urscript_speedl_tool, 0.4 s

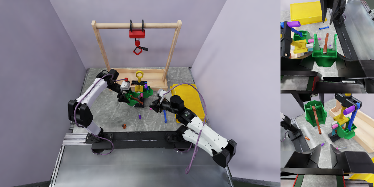R 85 742 368, -81 31 50, 55 9 83, 34. L -71 723 414, 87 43 -25, -25 -6 -97, 70. Camera 968, 0 85 53, 100 0 0

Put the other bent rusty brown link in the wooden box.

speedl(in_tool([-0.042, 0.024, 0.053, 0.30, -0.06, -0.06]), a=5) # right
rq_move(154) # right
speedl(in_tool([-0.002, -0.002, 0.001, 0.00, 0.00, 0.00]), a=5) # left
rq_move(172) # left
